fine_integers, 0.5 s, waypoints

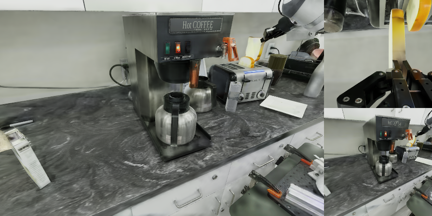R 541 -312 329, 76 -23 -60, 28 96 0, 10. Camera 43 632 424, 75 -45 -48, -52 -86 -2
54118,-31154,32927,3172,22018,-1608,966

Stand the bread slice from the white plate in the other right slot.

53298,-31178,30400,3073,21758,-1585,0
